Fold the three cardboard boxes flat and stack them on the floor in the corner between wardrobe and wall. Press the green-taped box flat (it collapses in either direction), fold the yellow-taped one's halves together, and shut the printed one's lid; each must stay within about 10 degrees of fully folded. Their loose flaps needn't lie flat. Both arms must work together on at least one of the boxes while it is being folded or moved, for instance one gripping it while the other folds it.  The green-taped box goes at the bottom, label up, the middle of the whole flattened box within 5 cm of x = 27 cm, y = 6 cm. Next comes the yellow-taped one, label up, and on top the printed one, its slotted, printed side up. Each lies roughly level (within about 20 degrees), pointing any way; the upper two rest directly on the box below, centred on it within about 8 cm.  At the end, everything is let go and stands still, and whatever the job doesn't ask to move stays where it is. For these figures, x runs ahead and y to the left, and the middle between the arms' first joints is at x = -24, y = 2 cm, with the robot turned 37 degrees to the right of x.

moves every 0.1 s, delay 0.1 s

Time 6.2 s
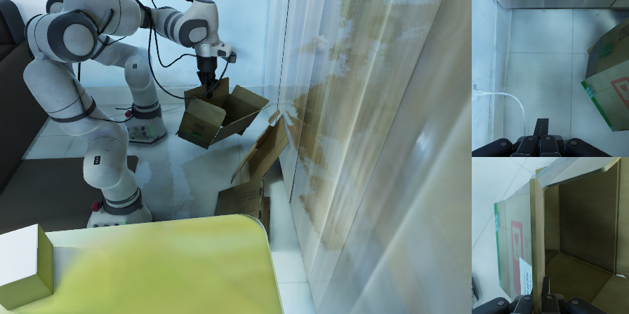C542 R473672530500600500558500419004e393578444 L463629595515599501506500400001e344597563

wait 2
R502485521510505502497
R504471543520509503497
R507467554525511504497
R506476552524512504497
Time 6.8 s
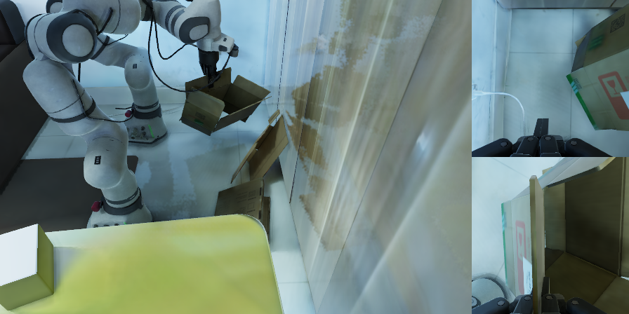C542 R475661544498597524548522415004e395578444 L463629595515599501506500400001e344597563

R510489556524514505497
R513495558523515506497
R515513555519515508497
R515524552517514508497
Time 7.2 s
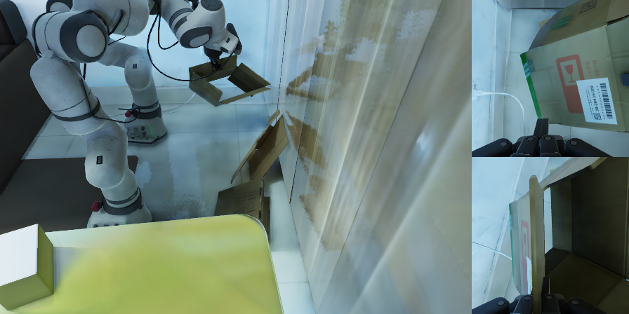C542 R480659567499584555526553419004e404578446 L463629595515599501506500400001e344597563

R514537544513512510497
R512543538510510510497
R509547519505506508497
R506547505503504504497
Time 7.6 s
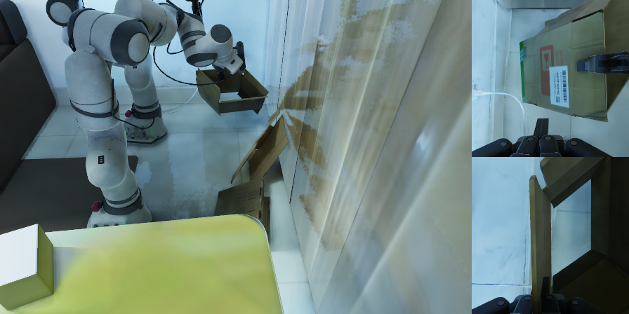C542 R485678581496575566505566425004e422581451 L463629595515599501506500400001e344597563

R503538480
R502531466
R501530455 L505508499501500501500
R500529456 L511517498502500502500
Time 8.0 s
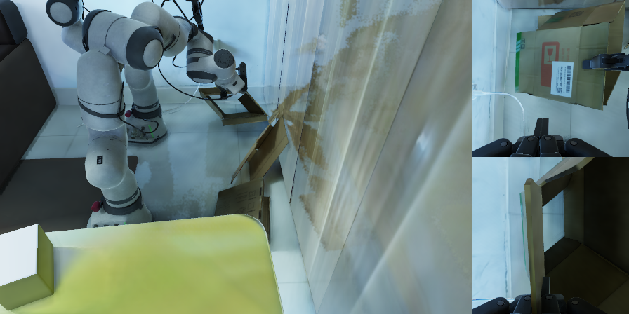C542 R487693568497575566503567425004e428583451 L464630595515599501505500400001e345595563

R499532460 L525537497504500504500
R500536462 L534549496505500504500
R501539468 L539557495506499505500
R501541473 L538554495506499504500
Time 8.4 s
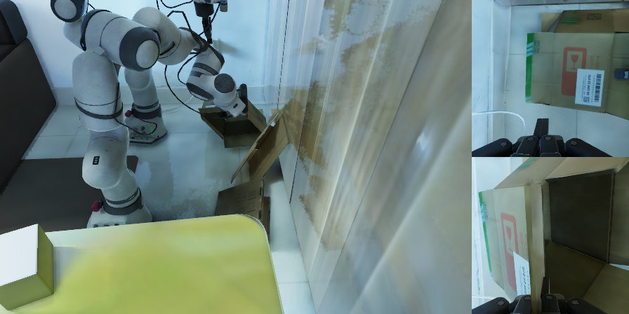C542 R487708551497575566503566425004e430583449 L476649593509599507505507400001e354590564

R500528497503499500497 L537552495506499505500
R500515517505500500497 L537553495506499505500
R500503534506501500497 L537554496506500504500
R498503536506500500497 L536554496506500504500
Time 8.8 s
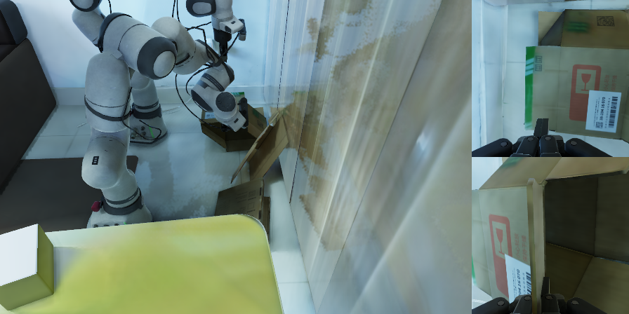C542 R486716555496571571503571430004e439587450 L491672591502599516505516401001e373581565

R499502529504500500497 L523558498504499503500
R501502520503501500497 L514561499
R501500509 L504563501
R500500504 L501564500
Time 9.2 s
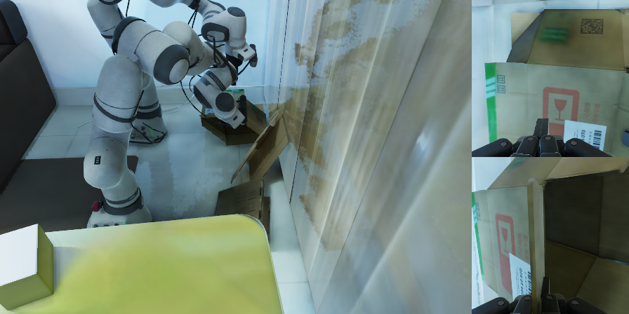C542 R486716564497567574503574433004e445590453 L497698590499598519505519402001e394577567

L502554499
L503544500
L503523501
L501512500
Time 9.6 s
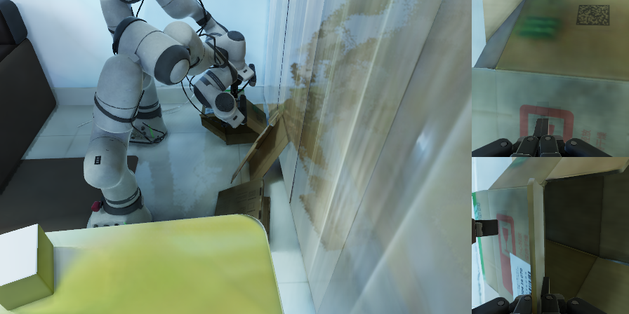C542 R486716564497567574503574433004e445591453 L497717590499598519505519402001e406577569

L501502499
hold
hold
hold
